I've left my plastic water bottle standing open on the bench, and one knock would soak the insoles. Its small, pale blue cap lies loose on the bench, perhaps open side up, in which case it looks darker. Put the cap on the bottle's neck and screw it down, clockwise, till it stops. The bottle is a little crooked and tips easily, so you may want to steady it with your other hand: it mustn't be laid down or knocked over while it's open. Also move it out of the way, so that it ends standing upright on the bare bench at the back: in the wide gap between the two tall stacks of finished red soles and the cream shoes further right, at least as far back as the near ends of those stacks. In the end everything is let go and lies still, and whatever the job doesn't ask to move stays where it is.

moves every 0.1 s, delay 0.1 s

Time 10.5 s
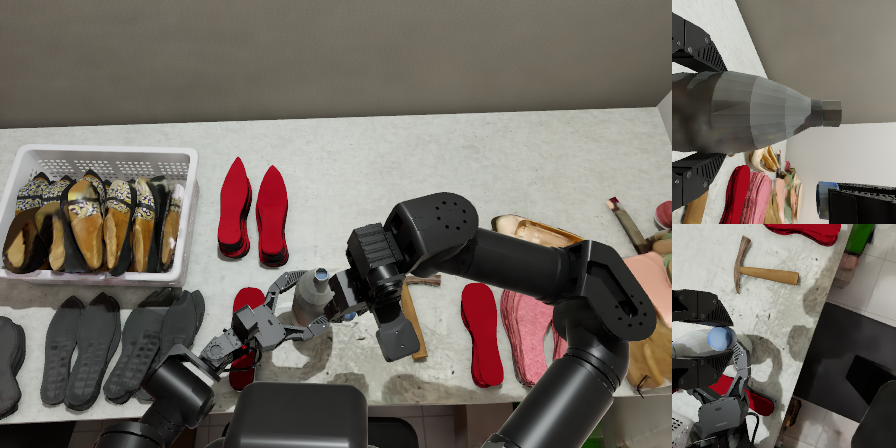C566 R504723307490600500407491463030e590674294 L494753328577518561561507421086e393745221

R487476519502482502490e473473513
R488482521502483501490
R488487520501485501490
R490492513500490500490e478480506
R493498512501493500490e483484504
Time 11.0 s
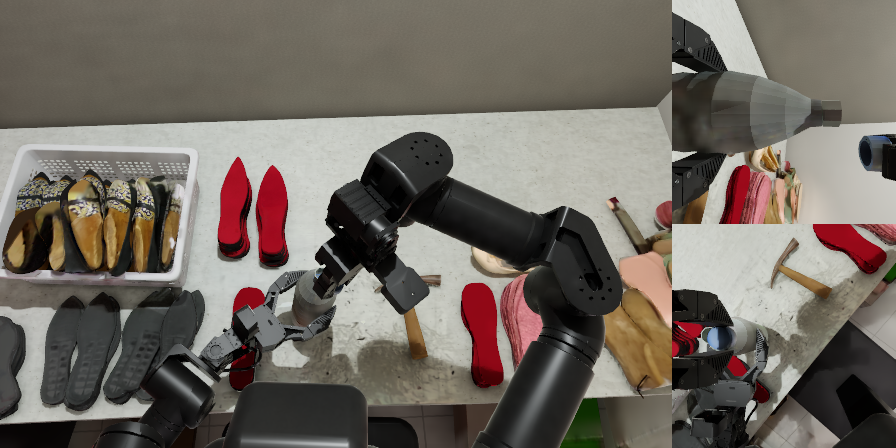C566 R498711317488599499425490434030e576665302 L494753328577518561561507421086e393745221

R494502511501493500490
R494504509500494500490
R494503507500496501490
R495503506500497501490e490488500
R496503505500496500490e489483499
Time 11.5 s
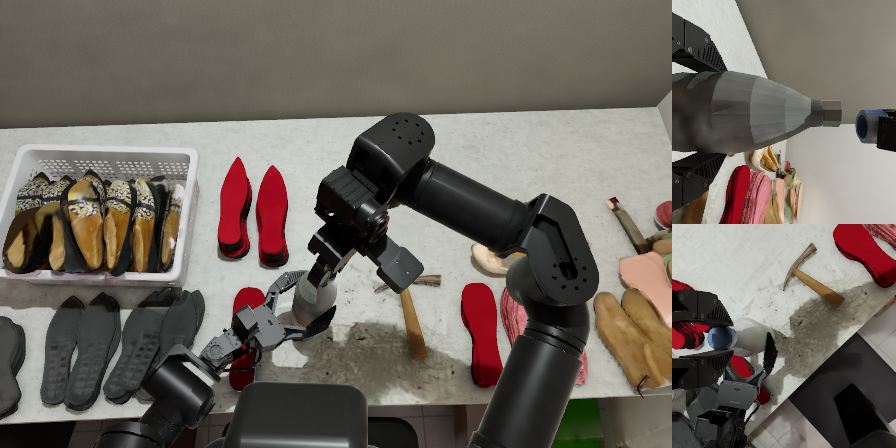C566 R494712322487599498433490427030e569661304 L494753328577518561561507421086e393745221

R498500507501496499490
R497502506500497500490
R497502504500498500490
R498502501e495492499
Re498491498
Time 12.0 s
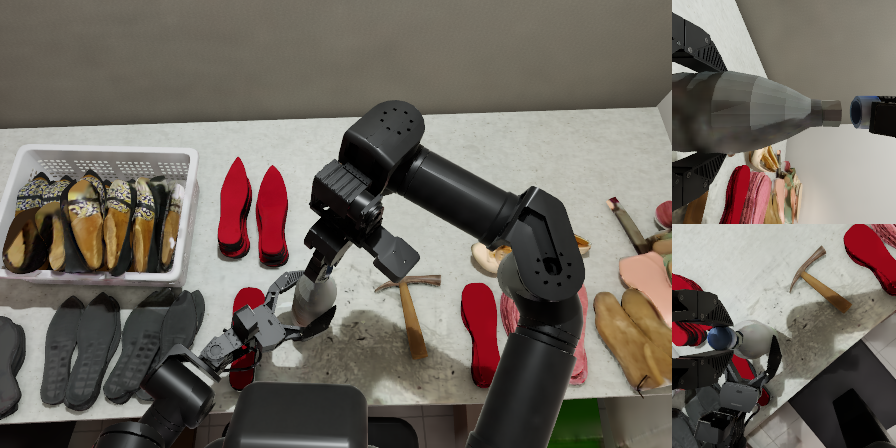C566 R493713324487599498436490424030e564658304 L494753328577518561561507421086e393745221

R501498501
hold
hold
hold
R499505499
R498510498
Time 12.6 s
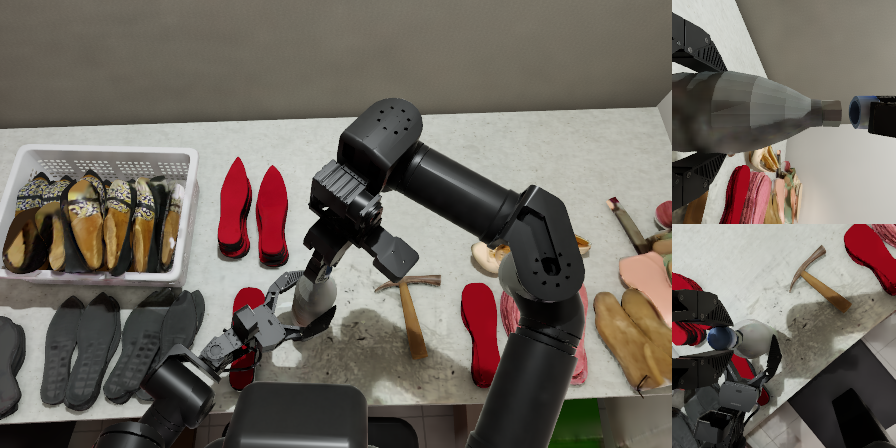C566 R493713325488599498436491423030e564656304 L494753328577518561561507421086e393745221

R498508497
R499507498
R499508500e501497499
R499507499e501495498
R500504500
